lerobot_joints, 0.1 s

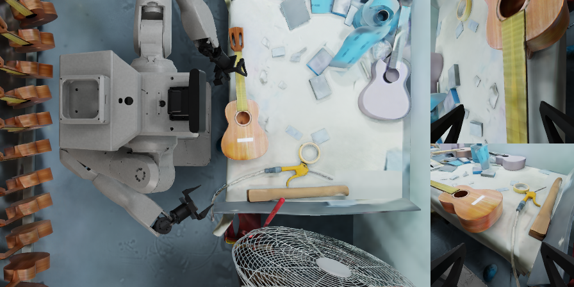R joints 55 12 -45 132 -10 3 73, 160 -334 198, 79 52 -33, 56 -83 2, 89. L joints -3 78 -59 -133 -9 25 -6, 297 171 116, 59 -49 -64, -76 -6 -65, 88. Camera 185 -120 1992, 1 0 -100, 100 0 1
{"right_j1.pos": 54.6, "right_j2.pos": 11.7, "right_j3.pos": -44.8, "right_j4.pos": 132.0, "right_j5.pos": -10.4, "right_j6.pos": 2.7, "right_j7.pos": 73.5, "right_grip.pos": 99, "left_j1.pos": -2.6, "left_j2.pos": 77.6, "left_j3.pos": -58.7, "left_j4.pos": -133.2, "left_j5.pos": -9.2, "left_j6.pos": 24.6, "left_j7.pos": -6.1, "left_grip.pos": 98}

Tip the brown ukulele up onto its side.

{"right_j1.pos": 54.6, "right_j2.pos": 11.7, "right_j3.pos": -44.8, "right_j4.pos": 132.0, "right_j5.pos": -10.4, "right_j6.pos": 2.7, "right_j7.pos": 73.5, "right_grip.pos": 99, "left_j1.pos": -3.2, "left_j2.pos": 77.1, "left_j3.pos": -59.3, "left_j4.pos": -132.2, "left_j5.pos": -10.1, "left_j6.pos": 24.2, "left_j7.pos": -6.9, "left_grip.pos": 100}
